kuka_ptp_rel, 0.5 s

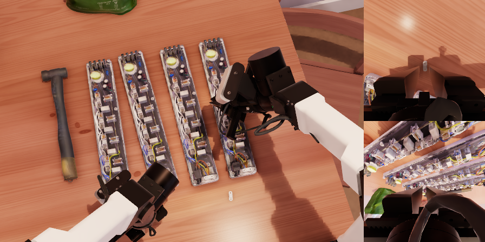R joints 13 99 61 -18 -27 -38, 380 -129 108, 35 57 -74, -85 53 0, 7. L joints -51 103 58 -45 0 -83, 181 75 19, -1 0 -100, -47 88 0, 19. Camera 29 30 1113, 31 -7 -95, -23 -97 0

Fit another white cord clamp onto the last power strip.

R: GRIP(6.5)
L: PTP_REL {A1 -0.10, A2 0.46, A3 -0.73, A4 1.27, A5 0.10, A6 -0.19}
L: GRIP(19.1)
